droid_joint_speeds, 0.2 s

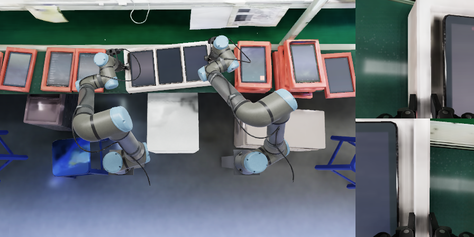R joints -61 -121 -90 -56 89 23, 654 -193 76, 9 1 -100, 10 -100 0, 19. L joints -72 -109 -111 -44 74 10, 603 378 74, 20 -23 -95, 10 -96 26, 21. Camera 10 14 1652, 16 1 -99, 0 -100 -2

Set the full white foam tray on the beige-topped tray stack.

[0.00, -0.01, 0.00, 0.02, 0.00, 0.00, 1.00, 0.00, -0.02, -0.01, 0.02, 0.00, 0.00, 1.00]
